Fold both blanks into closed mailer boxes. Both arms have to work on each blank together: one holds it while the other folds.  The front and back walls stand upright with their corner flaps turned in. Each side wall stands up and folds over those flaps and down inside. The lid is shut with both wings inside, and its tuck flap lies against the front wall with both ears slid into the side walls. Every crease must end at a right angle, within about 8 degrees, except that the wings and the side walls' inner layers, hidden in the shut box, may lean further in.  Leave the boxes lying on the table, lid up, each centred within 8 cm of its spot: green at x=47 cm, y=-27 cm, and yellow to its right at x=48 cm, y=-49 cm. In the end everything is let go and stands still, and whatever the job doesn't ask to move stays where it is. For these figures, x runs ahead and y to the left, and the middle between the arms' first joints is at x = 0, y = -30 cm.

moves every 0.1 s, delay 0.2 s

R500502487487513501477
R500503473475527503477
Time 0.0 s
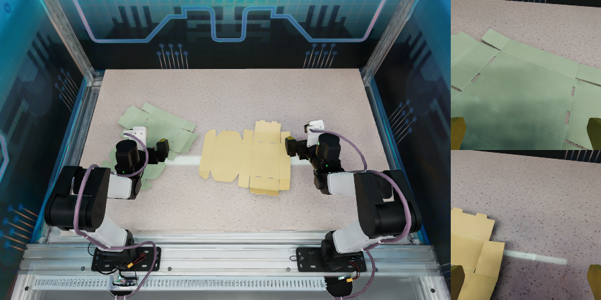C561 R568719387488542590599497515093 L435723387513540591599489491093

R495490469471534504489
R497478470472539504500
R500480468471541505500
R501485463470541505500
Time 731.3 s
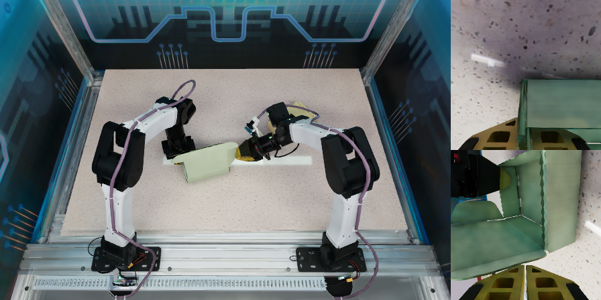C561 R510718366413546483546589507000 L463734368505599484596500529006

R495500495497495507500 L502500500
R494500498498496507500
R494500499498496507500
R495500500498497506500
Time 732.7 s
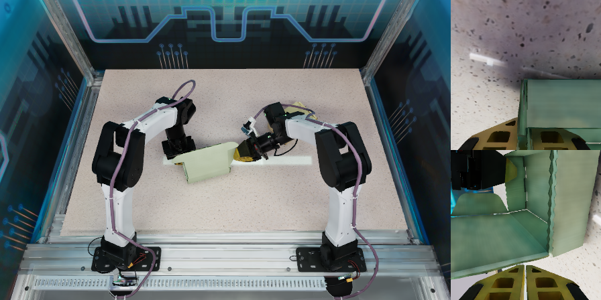C561 R509718365412540476540591507000 L464734368507598483596499529006

R486500505
R487500504
R488501502
R489502501
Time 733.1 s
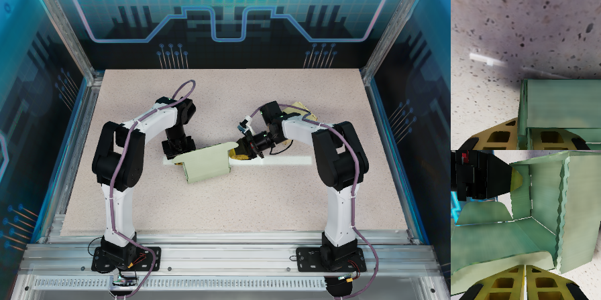C561 R505717367411538477538592507000 L464734368507598483596499529006

R492503500
R495503500
R497504500
R497504499
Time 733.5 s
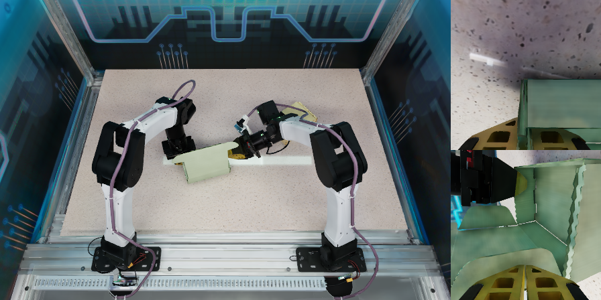C561 R503717367410538477537593507000 L464734368507598483596499529006

R497504499
R497504499
R498504498
R500505498
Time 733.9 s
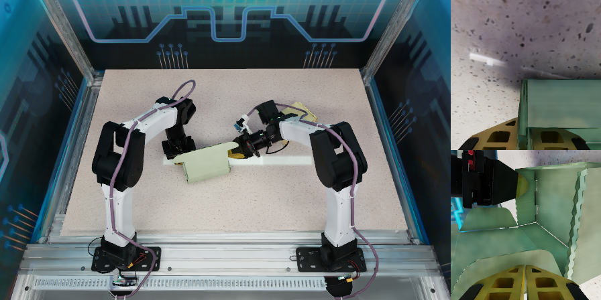C561 R502717368410537477537593507000 L464734368507598483596499529006

R501505498
R501505498
R501504498
R501502499
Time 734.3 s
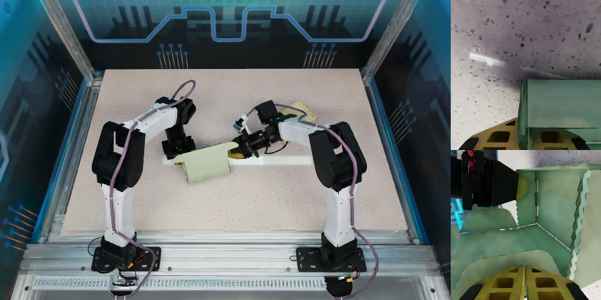C561 R502717367410537477537593506000 L464734368507598483596499529006

hold
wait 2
R513503502500498496500
R525506505500497494500
R547502513502497491500
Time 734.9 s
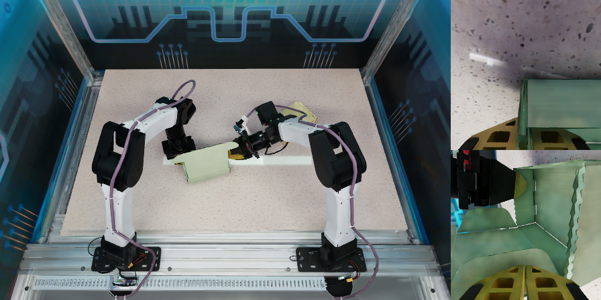C561 R502718367410537477537593506000 L464734368507598483596499529006

R566496522506498489500
R561488516520495491500
R547485503532489492500
R532484490539484493500 L502500498500497500500
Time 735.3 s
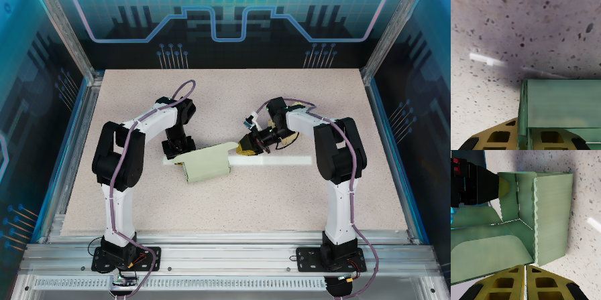C561 R514719373413544479543590510000 L464734368507598483596499529006

R525474486545482495500 L504499496500495500500
R528471490548483496500 L507499491500490499500
R529473495549483496500 L510498485500486499500
R531476502550486496500 L516499477500481499500
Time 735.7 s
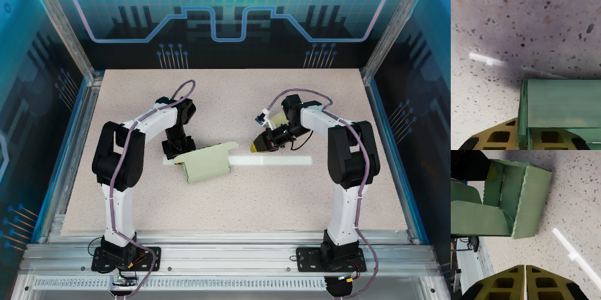C561 R524717371418555484545579543000 L464734368507598483595499531006

R530477506550487495500 L520498474501479499500
R514480497543498494500 L523499473501476499500
R498481489536508493500 L524500474501474498500
R487483481531516494500 L524501474501473498500
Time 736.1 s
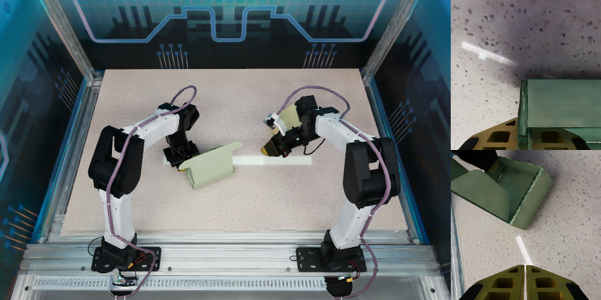C561 R533712367421562501539549578000 L468733360508598484589500546006

R480481483529520495500 L525502474501472498500
R481480489528524496500 L524502476501474498500
R484480493527527497500 L523502478501476498500
R483478492527528499500 L518503484501481498500
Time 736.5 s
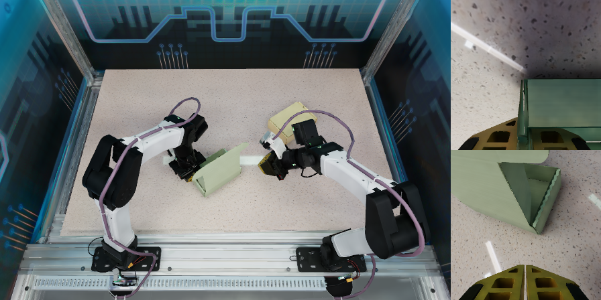C561 R527713352427565519547528584000 L474733351511598486578500562006

R484477491527528501500 L514505488501484498500
R483475501521523504500 L509505492501489499500
R483473513516518507500 L506505494501492499500
R484473522512515508500 L505504496501494499500
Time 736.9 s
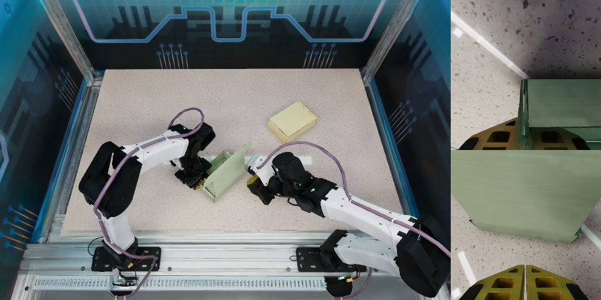C561 R518714339434564539556508582000 L479733346513599489568500573006

R481476518510511508500 L503503497501496499500
R484475515509508508500 L502503497501497499500
R489471516509507509500 L501503497
R493469518509507509500 L501503497
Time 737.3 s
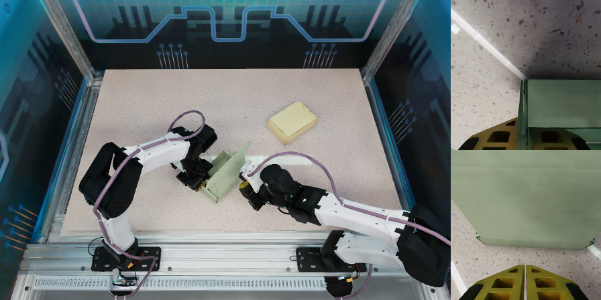C561 R513715338437562547562503578000 L480734345513599489565500576006

R494470517508506508500 L501502497
R494471516508506508500 L501501498
R494472515508506507500
R494473514507505507500
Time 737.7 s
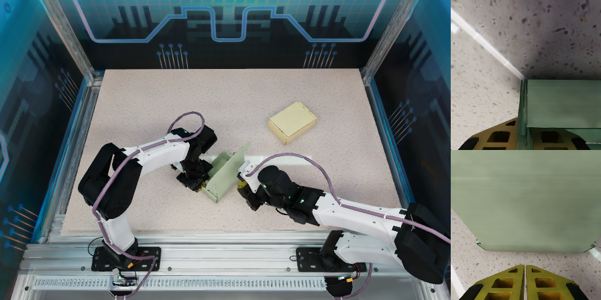C561 R512714339438561549564503577000 L480734345514599490564499577006

R495478510505503506500
R497486505503501504500
R500494501
R501497500
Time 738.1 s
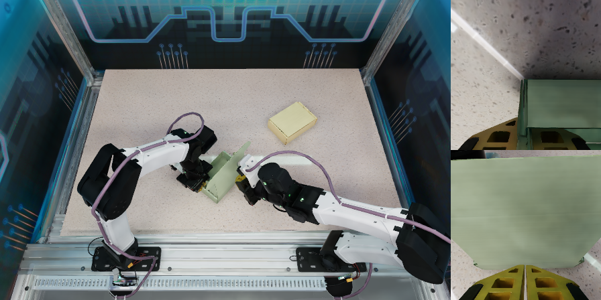C561 R510708342437554555567502575000 L480734345514599490564499577006

hold
hold
hold
hold
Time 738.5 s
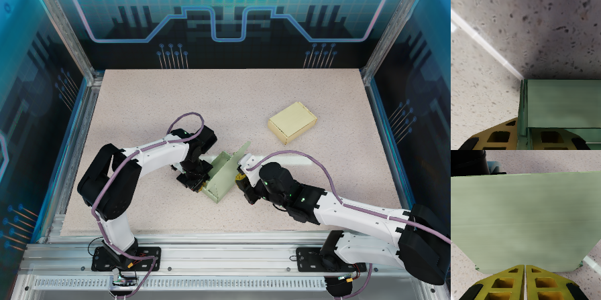C561 R510707342436553556567502575000 L480734345514599491564498577006

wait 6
L500501500500500500518
L500501500500500500518
L499501499500500500511
hold
hold
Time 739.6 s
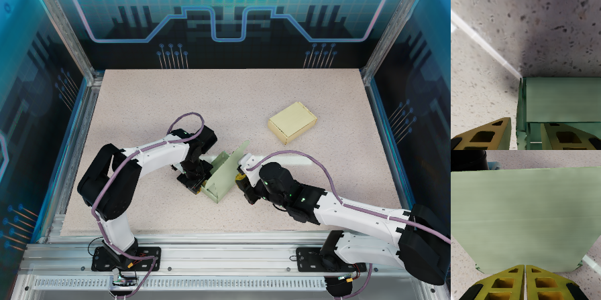C561 R510707342436553556567502575000 L480734345514599491564498577023

hold
hold
hold
hold
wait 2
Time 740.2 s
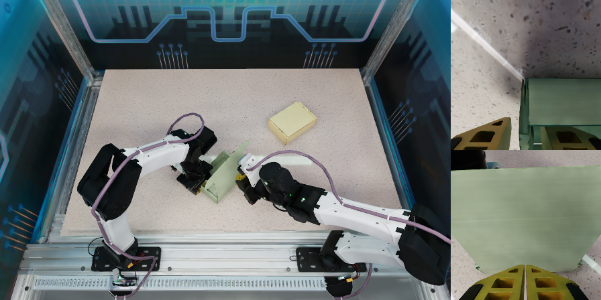C561 R511707342436553555567502575000 L480735345514599491564498577023

L499499499499500500500
L497489498498501500500
L495479497
L491468501494503496500
L490458507491505491500
L485462518491505484495
L480471520492506479495
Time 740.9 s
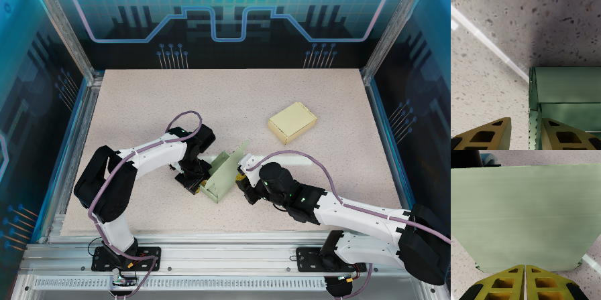C561 R511707342436554555567502575000 L479730344516598488564499577023

L477479518492507476490
L478480519492508474491
L484484522492509473492
L488491523490510473494
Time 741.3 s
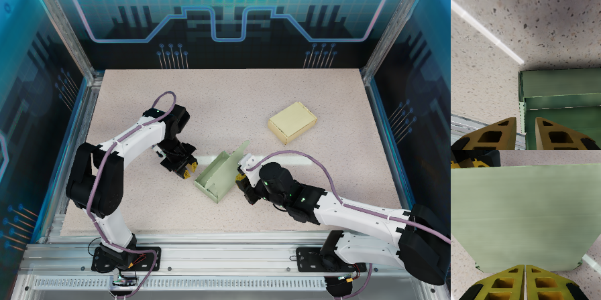C561 R511707342436554555567502575000 L470720354538591483563488577011

L490498523489509474495
L489500525489507475500
L494498515492506482500
L499497504493504488500
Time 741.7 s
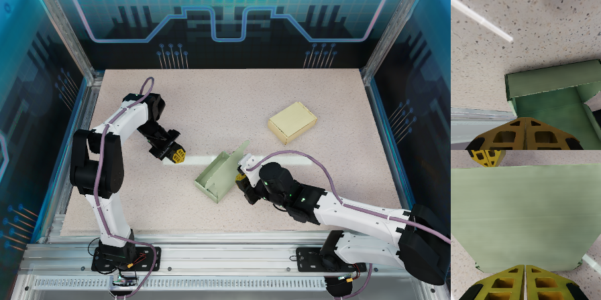C561 R511707342436554555567502575000 L465719363555580477563479575000

L503496494494503493500
L504497494494502495500
L503499497495501496500
L503500498495501497500
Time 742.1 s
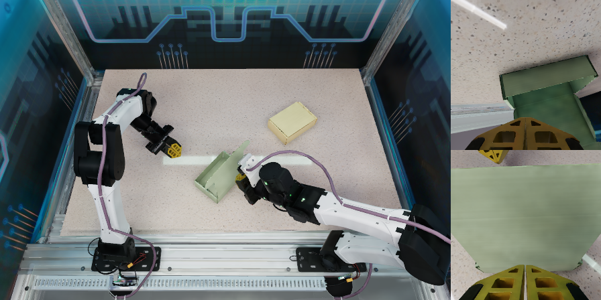C561 R511707342436554555567502575000 L463718366562574473563474574000

L502501499495501498500
L501502499496500499500
L500502498
hold
